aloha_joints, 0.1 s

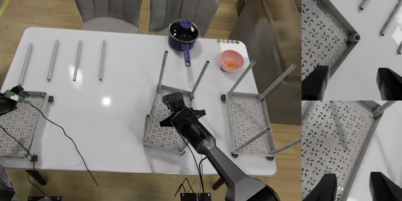R joints 31 89 -73 -26 57 28, 338 -156 189, 44 -15 -89, 26 -92 28, 33. L joints 35 98 -72 -34 54 5, 358 439 180, 58 -10 -81, 56 -68 48, 50. Camera -3 -2 919, 48 -4 -88, 5 -100 8
[0.617, 1.708, -1.262, -0.590, 0.937, 0.082, 0.54, 0.549, 1.552, -1.279, -0.447, 0.988, 0.493, 0.35]

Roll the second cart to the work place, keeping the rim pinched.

[0.576, 1.669, -1.229, -0.633, 0.977, -0.062, 0.55, 0.452, 1.630, -1.305, -0.340, 0.947, 0.481, 0.35]
